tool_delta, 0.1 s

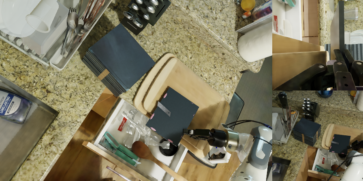R 579 920 21, -96 22 18, -19 -97 15, 7. Camera 1000, 36 92 18, 93 -36 0

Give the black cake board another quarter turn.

R497494496514500503495
